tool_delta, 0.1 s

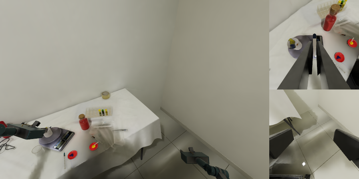R 410 904 486, -1 69 73, 100 1 0, 80. L -563 622 468, 17 76 62, 96 0 -27, 5. Base. Camera 817, 0 55 83, 100 0 0

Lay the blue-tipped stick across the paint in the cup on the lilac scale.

L515481494501500500496 B500500500
